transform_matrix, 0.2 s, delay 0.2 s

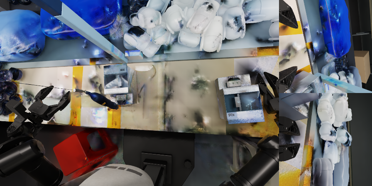R 440 -536 53, 92 26 -30, 25 -97 -6, 19. L 378 341 220, 79 -20 -58, -26 -97 -1, 92. Camera 309 -210 849, 7 27 -96, 2 -96 -27
right matrix: 0.307 0.253 0.918 0.440 0.025 -0.966 0.258 -0.536 0.951 -0.056 -0.303 0.053; gripper: 0.019
left matrix: 0.559 -0.259 0.788 0.378 -0.161 -0.966 -0.203 0.341 0.813 -0.013 -0.582 0.220; gripper: 0.092

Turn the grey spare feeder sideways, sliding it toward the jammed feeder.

right matrix: 0.302 0.254 0.919 0.442 0.013 -0.965 0.262 -0.531 0.953 -0.067 -0.295 0.041; gripper: 0.018
